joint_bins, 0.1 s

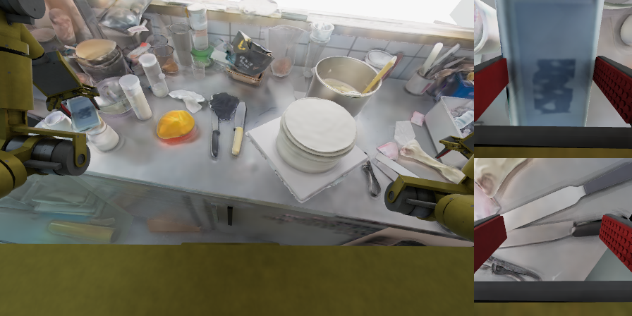R joints -56 78 -81 119 -13 -146 -138, 357 -655 149, 9 -24 -97, -93 -38 1, 83. L joints -142 -89 97 -81 -1 127 -36, 557 499 150, 11 8 -99, 52 -85 -1, 76. Torso joints 134. Base. Head 0 57. Camera 60 0 657, 54 -2 -84, 0 -100 3

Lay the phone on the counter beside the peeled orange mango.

128 128 128 128 128 128 128 255 128 123 131 121 128 134 128 109 128 128 128 128 128 128
